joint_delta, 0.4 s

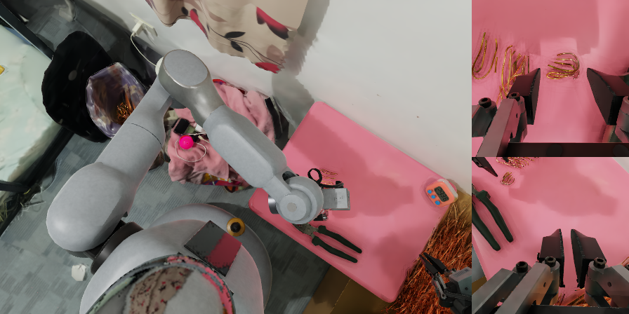R joints -138 20 101 102 42 -11 -70, 344 -407 790, 36 61 -71, 86 -51 0, 11. L joints -9 -80 63 -111 -126 40 -70, 333 -167 677, 25 -33 -91, -80 -60 0, 46. Camera 154 7 1669, 14 10 -98, 58 -81 0

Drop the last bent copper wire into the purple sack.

R500500500500500500500501 L473485559530531463563501
